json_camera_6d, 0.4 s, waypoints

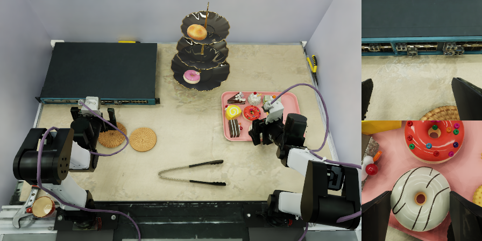R 292 33 1032, -32 -41 85, 93 -33 19, 63. L -302 -30 1032, 0 -75 66, 100 3 4, 88. Camera 954, 1 -47 -88
{"right": {"position": [0.292, 0.033, 1.032], "rotation": [-0.198, -0.851, -0.487, 0.926, -0.325, 0.191], "gripper": 0.063}, "left": {"position": [-0.302, -0.030, 1.032], "rotation": [0.047, -0.662, -0.748, 0.999, 0.030, 0.037], "gripper": 0.088}}

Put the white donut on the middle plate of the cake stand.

{"right": {"position": [0.293, 0.004, 0.986], "rotation": [-0.198, -0.847, -0.493, 0.924, -0.330, 0.195], "gripper": 0.054}, "left": {"position": [-0.302, -0.030, 1.032], "rotation": [0.047, -0.661, -0.749, 0.999, 0.030, 0.037], "gripper": 0.088}}
